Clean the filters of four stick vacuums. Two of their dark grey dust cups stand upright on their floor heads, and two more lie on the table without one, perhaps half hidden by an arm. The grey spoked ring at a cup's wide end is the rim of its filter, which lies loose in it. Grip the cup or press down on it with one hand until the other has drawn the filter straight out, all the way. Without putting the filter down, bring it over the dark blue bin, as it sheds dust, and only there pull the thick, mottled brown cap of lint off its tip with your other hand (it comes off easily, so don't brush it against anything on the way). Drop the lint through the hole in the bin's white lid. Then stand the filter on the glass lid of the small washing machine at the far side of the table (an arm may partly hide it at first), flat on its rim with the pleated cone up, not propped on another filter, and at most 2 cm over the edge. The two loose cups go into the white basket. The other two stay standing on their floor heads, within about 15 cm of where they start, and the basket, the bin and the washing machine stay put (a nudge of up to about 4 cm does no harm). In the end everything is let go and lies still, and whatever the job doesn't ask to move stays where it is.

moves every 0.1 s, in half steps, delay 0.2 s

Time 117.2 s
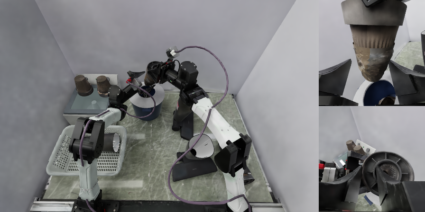C551 R492614399427493568566516573032 L491637410578468554563543435082

L503500501501498502471
L502500499501500502472
L502500499502500499472
L498506501
L494514502
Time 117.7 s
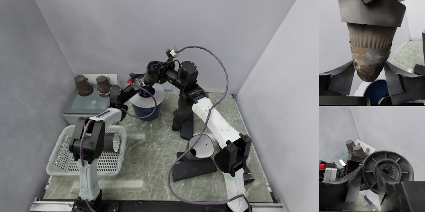C551 R493615399427493568566516573031 L491638411577469555563543436064

L484536508
L475558513
L470576517
R501494497 L466586518
R501484496 L465576514492500503490
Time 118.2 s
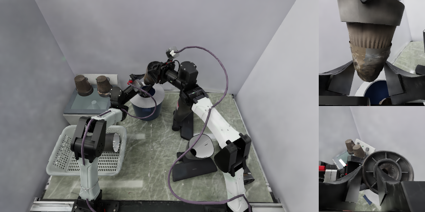C551 R493616400427495568567516573031 L492640411577466554564545437064

R501480496506500504490 L469562508484498497490
R501484496 L478532497482498491490
R501488496 L486520496477498482490
R501490496 L489522499468496473490
R503494495 L491526503463494466490
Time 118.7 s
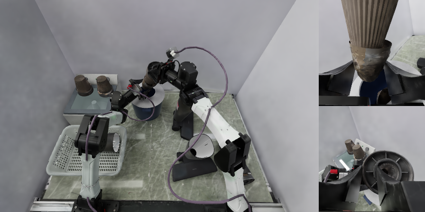C551 R493616400427494568567517573031 L488651415576469558565541437064

R501500496 L489528506460494463490
R501502496 L491524503469496470490
R503502495 L492526501472498474490
R501502496 L490530501475500477490
R501502496 L489534504475500477490
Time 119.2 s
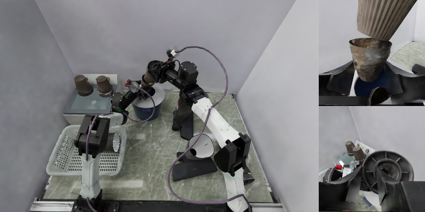C551 R493615400427492568567516573031 L487653417567468567574521436064

R501498496 L491534503478502480490
L490530501481502481490
L489524499483502482490
L490516497489504485490
R498506501 L494512496492504490490
